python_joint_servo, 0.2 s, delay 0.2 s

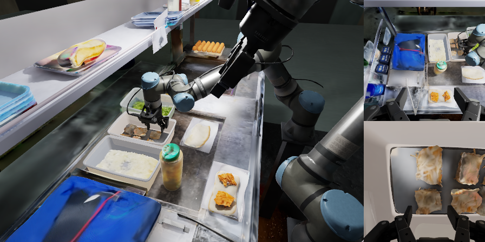R joints -56 -133 -69 -69 82 -59, 715 -29 32, 6 -11 -99, 100 6 6, 70. L joints -52 -61 -87 -100 74 34, 375 332 526, 49 -1 -87, 0 -100 2, 88. Camera 321 747 740, 25 -76 -60, -95 -31 0
right.servo_j([-0.978, -2.327, -1.209, -1.211, 1.436, -1.035])
right.gripper.move(0.070)
left.servo_j([-0.904, -1.060, -1.512, -1.750, 1.285, 0.592])
left.gripper.move(0.088)

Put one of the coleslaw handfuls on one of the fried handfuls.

right.servo_j([-0.990, -2.386, -1.154, -1.260, 1.468, -1.044])
